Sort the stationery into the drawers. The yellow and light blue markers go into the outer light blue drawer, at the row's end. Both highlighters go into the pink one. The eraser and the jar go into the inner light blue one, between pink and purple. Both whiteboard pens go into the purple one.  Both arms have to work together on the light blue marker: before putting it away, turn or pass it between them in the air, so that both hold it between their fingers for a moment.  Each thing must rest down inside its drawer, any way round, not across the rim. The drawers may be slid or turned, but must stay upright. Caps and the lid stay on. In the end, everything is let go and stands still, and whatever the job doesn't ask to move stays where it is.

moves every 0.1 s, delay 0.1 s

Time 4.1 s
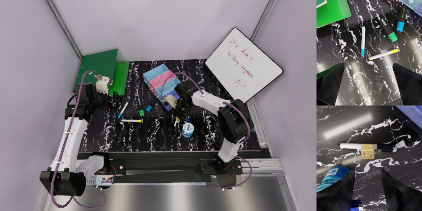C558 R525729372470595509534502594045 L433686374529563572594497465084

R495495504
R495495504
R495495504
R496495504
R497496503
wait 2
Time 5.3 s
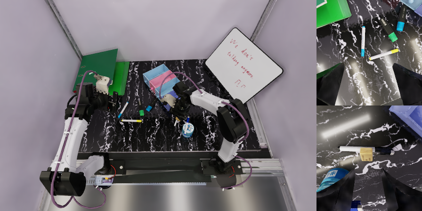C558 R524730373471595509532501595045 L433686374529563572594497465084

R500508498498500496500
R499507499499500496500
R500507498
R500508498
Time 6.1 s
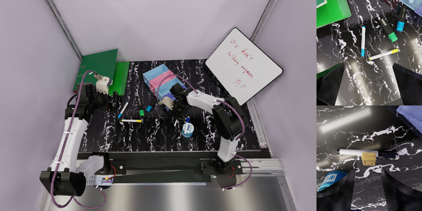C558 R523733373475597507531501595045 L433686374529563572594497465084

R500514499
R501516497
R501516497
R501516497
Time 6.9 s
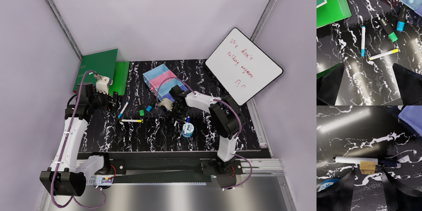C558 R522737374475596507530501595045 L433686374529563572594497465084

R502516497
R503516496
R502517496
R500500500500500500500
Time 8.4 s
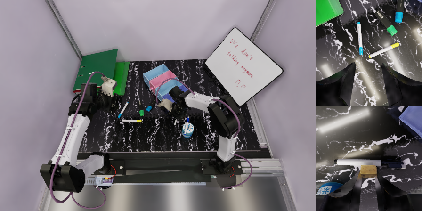C558 R522739374475597508530500595021 L436693374535569564587501451045

R500471500 L518517499498521505500
R500457500500501501490 L518518498497521505500
R501461499 L514513497498517503500
R502457503501504502490 L514514496498517503500
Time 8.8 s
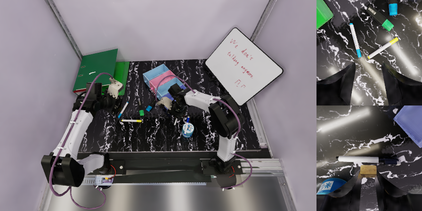C558 R521733375475597508530500595020 L440698375541572556578505437045

R502454507501508502490 L515514495497517503500
R501452519502511503490 L517517495496520503500
R499452527503513504490 L518520494495521504500
R503462533502515504490 L517519494495521504500
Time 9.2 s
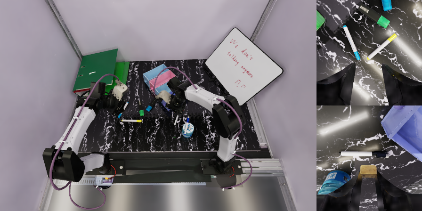C558 R518720381472595513534497594020 L442702375544576547568506427045

R505474535499516503490 L517516494496521504500
R505485536497516502490 L517514495497521503500
R503488537497516502490 L517513496497521503500
R502488538499516502490 L517511497497521503500
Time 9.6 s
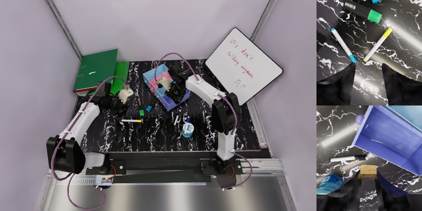C558 R517714394471594518546497589020 L445709374547581536554506416045

R501487539500516503490 L518510497497521503500
R502488540500516503490 L517509498498521503500
R503490540500516503490 L517509498498521502500
R504493537500516503490 L516509498498521502500
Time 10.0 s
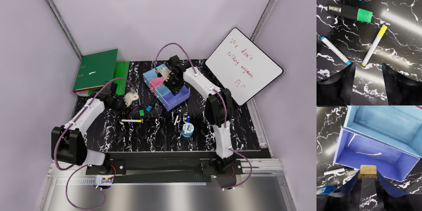C558 R514711408470592524556497583020 L448715373547585524538505408045

R505495533500516503490 L516510498497521502500
R505495530500516503490 L516510498497521502500
R504495529500516504490 L516510497496521502500
R505496527501517504490 L514510496496521502500
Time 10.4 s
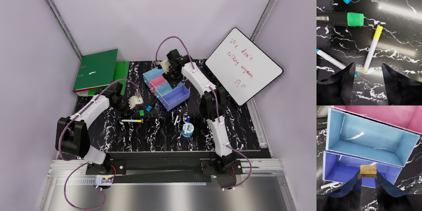C558 R513711419470591530566497575020 L451720373546588513521503402045

R506498523502516505490 L513510496496520502500
R507498515501513503490 L510505496497516501500
R506497515503513504490 L509504496497514501500
R503496519505513505490 L508502496497513501500
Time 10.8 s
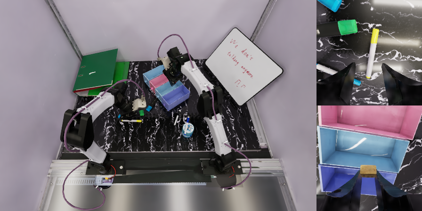C558 R513712423471590532573499568020 L453725374544590504506502400045

R503496518505512505490 L507501496497511501500
R504499518504512504490 L506503496497509501500
R505502517502512503490 L505503495497506500500
R506503516502511503490 L505503496498505500500
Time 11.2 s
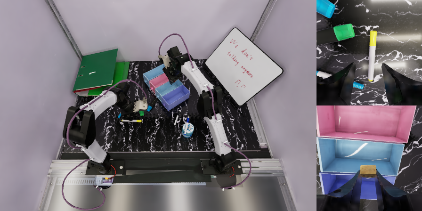C558 R512712426471588537578500563020 L454726373543590500498501400045

R505504515501509502490 L504501496498503500500
R506501513501508502490 L504500497498503499500
R505498513502506502490 L503500497498502499500
R506497509501505501490 L503500496498502499500
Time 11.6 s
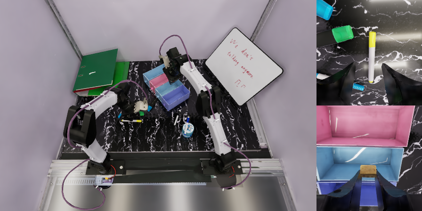C558 R512716429472588537581501559020 L454727373543590499496501400045

R507495507501505501490 L503500496
R507493506501505501490 L503500496497502500500
R508493504501504501490 L503500496497502500500
R508493504501504501490 L503500496497501500500
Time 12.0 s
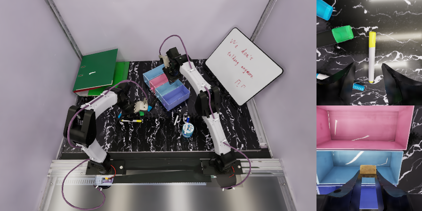C558 R511716429472588537581501559020 L454727373542591499496500400045

R508494504501504501490 L503498496
R508494504501504501490 L503498497
R508494504501504501490 L503498497
R508494504501504501490 L503498497
R508494504501504501490 L503498497
R507494504501504500490 L503498497
R505494503 L503498497
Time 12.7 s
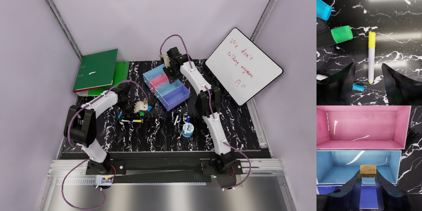C558 R513716430473588538583501556021 L454727373542591498496500400045

R502494501 L503498498
R499494500 L502498498
R499494500 L501498499
R499494500 L501498499
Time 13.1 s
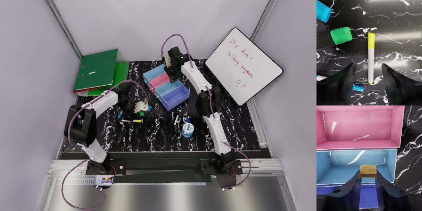C558 R514716430474589538583501555022 L455727373542591498495499400045

R499494500 L501498499
R499494500 L501498499
R498494500 L501498498
R498494500 L501499499
R498494500
R499494500
R499494500
R498495500
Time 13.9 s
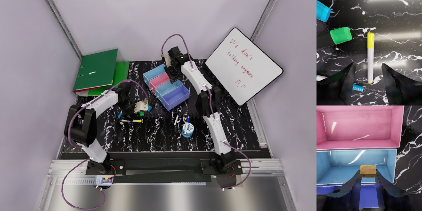C558 R514716430474588539583501555022 L455727373542591497495499400045

R498495500
R498495500 L501502498
R498495500 L502505497500501498500
R499497499 L502507497
R499498499 L502509496
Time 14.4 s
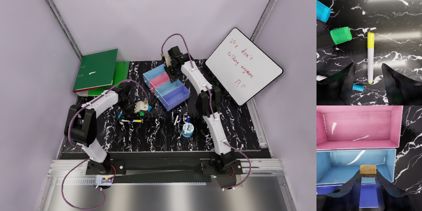C558 R514715431474588539583501555022 L455727373542591497495499400045

R499498499 L502512494
R499498499 L501514492
R499498499 L501515492
R499498499 L502515493
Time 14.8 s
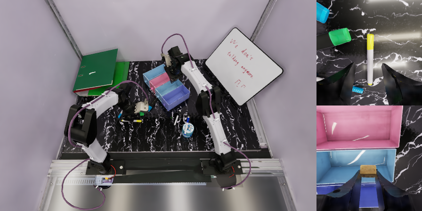C558 R514715431474588539583501555022 L455729372543590497495499400045

R499498499 L502514494
R499498499 L503515494
R499498499 L503516494
R499498499 L502516494
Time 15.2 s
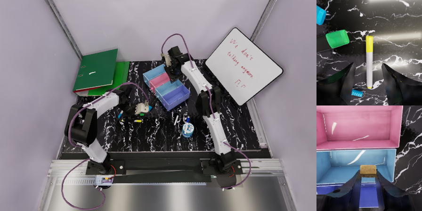C558 R514715431474588539583501555022 L456731372543590497494500400045

R499498499 L502516494
R499498499 L502516495
R499498499 L502515495
R499498499 L502516494
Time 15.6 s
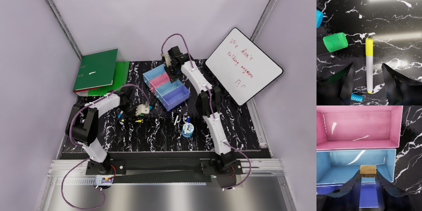C558 R514715431474588539583501555022 L456734372543590497494500400045

R499498499 L501516494
R499498499 L501515493
L501515494
R500498499 L501516494
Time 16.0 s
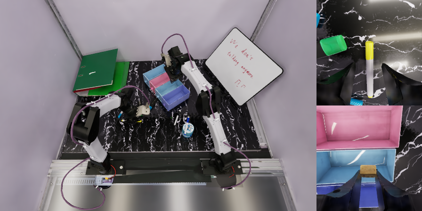C558 R514715431474588539583500555022 L457736372543590497493500400045

L500515494
L500516493
L500516493
L500500500500500500500
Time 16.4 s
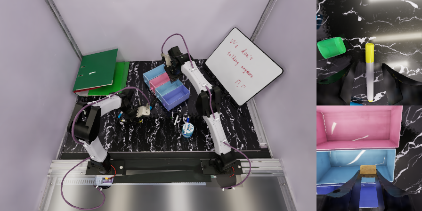C558 R514715431474588539583500555022 L457738372543590497494500400045

hold
hold
hold
hold
R500497500
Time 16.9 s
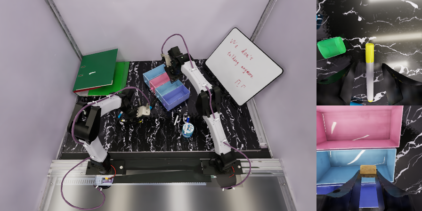C558 R514716430474589539583501555022 L457738372543590497494500400045

R500500502 L501502501500500500460
R500504503 L500503501500500500460
R501516504501499501490 L500503501501500500468
R500524506 L500503500500500500489
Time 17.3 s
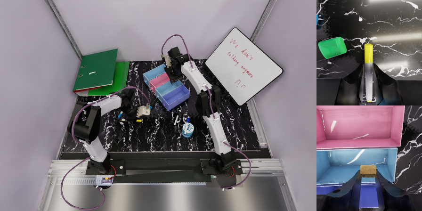C558 R514719429475590536584501555022 L457738372543590497494500400012

R498528508504499502490 L500503499500500500489
R496526513507499503490 L499503499500500500489
R495520515508499504490 L499495499
R494515516508499504490 L499486499
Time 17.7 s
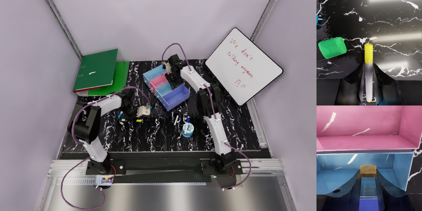C558 R516732427476591533584502555022 L457738372543590497494500400012

R494506516508499504490 L500473500
R495501514507499504490 L500461501
R496499511506499503490 L502458506501497498490
R497498509505499503490 L503458509502495496490
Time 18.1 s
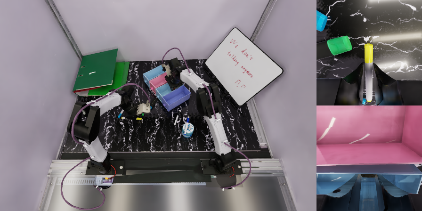C558 R515736429475590536584501555022 L458730375543590498494500400012

R498496508504499502514 L505465514502493494490
R498494507503499502509 L506470517501491493490
R498493507503499502508 L508473521501490492490
R498493506503499502500 L508476525500489492490
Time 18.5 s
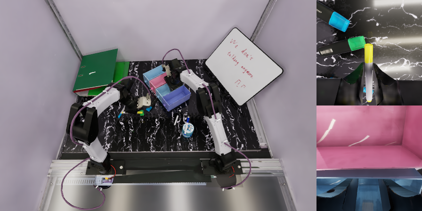C558 R515736429475589537584501555030 L461720382548587504499506400012

R499485506503499502500 L508481527499489492490
R499476506503499502500 L509485527498489492490
R499461506503499502500 L508487527498489492490
R499447507503499501500 L509485528499489492490
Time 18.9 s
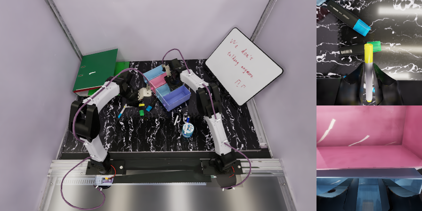C558 R514733430474589538583501555030 L464716390553584509508505400012

R499451506503499501500 L506488521500491493490
R501454503503500502500 L507488522500491493490
R504464496501500501500 L507488524501490493490
R504473494 L506488524501492493490
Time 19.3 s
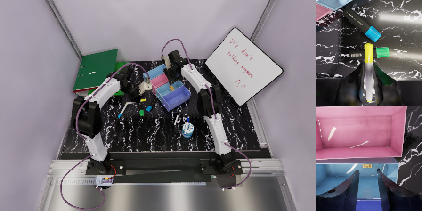C558 R513721432473587541583500555030 L466713395556582511513504401012

R503463495503502502500 L507487527502491493490
R503457494504505503500 L507486530502490492490
R505458481500508502500 L509485533503490492490
R507462469496510500500 L509485534503490491490
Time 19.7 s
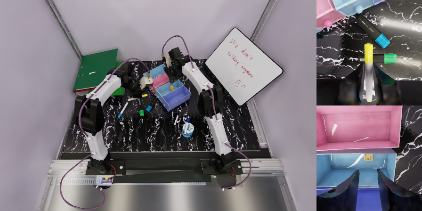C558 R514712430473586543585501553030 L469711402558580516520505402012

R507472466493509498500 L507487529503491492490
R509485459492509497500 L506487527503492493490
R507494453492509497500 L506487527503492493490
R508498448493509498500 L507486528503492493490
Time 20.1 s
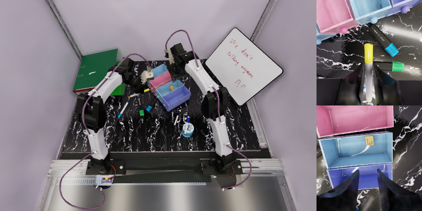C558 R518705419478589540589502545030 L471709409561577521527505404012

R504492464497507499500 L505489523503493494490
R502488470501508501506 L504489523503493494490
R502491472502509501506 L505488525503493493490
R504499463499509500505 L506486529504492493490
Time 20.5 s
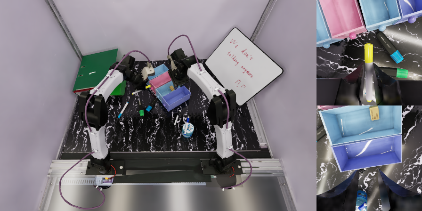C558 R521702405482591537592502538035 L473707413562575524531504405012

R503497461499510500500 L507485532504492492490
R502494464501511501500 L506486532504491492490
R502496468501511501500 L506486531504492492490
R503498467500511500500 L506485532504491492490
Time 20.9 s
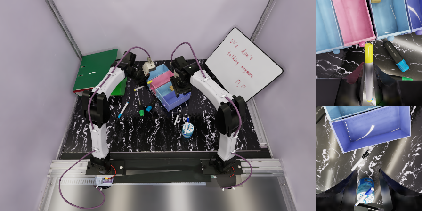C558 R523701391486592536595502530036 L476706421564571529537504407012

R504500466499512500500 L506484534504491492490
R503502472499511499500 L505485531504492493490
R505503469498512499500 L506485533505492492490
R506503465498513499500 L506485534504491492490
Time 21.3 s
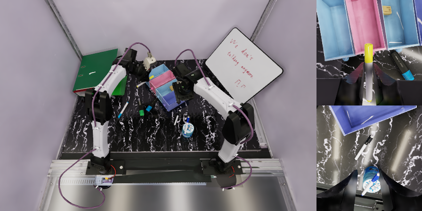C558 R524699381489592537598503521036 L478704428565568533542504410012

R507506471497510498500 L504486530504492493490
R507506468496511498500 L505485533505491492490
R507506469496513497500 L505485533505490492490
R509511463494515496500 L506483539506489491490
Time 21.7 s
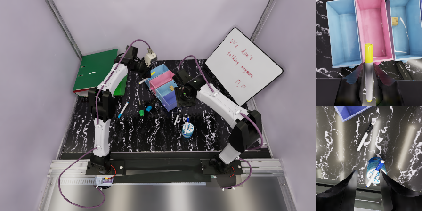C558 R525699371491592537599505512036 L481702434567564538548502412012

R510510460494515496500 L507483541506489491490
R511510464494516496500 L506486539506488491490
R512511467494516496500 L504487536505488492490
R511513471494517496500 L503488533505487492490
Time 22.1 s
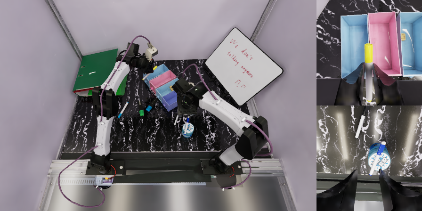C558 R527700360496594534600505499036 L484701443568559544554499416012

R510515474494516495500 L502487532506487492490
R508513482495513495500 L500487526506489494490
R507514487495512495500 L499488525507489494490
R507514489495512495500 L499489524507490494490
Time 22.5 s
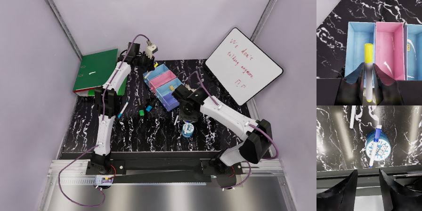C558 R528703353500595531599504487036 L486701448568555549560497420012

R507514491496510495500 L498489522507491495490
R507514492496509495500 L498495520506492496490
R506513495496509495500 L497501517505493498490
R506513497496508495500 L497504516504494499490
